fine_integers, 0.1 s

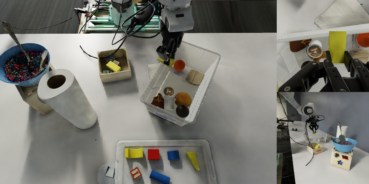R 505 212 158, 15 6 -99, -80 60 -8, 28. Camera 918 110 670, -48 -2 -88, -1 100 -1
50486,21189,15811,-13378,26648,-206,2825

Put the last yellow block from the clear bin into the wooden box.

48098,16437,15715,-15035,26157,-1053,21
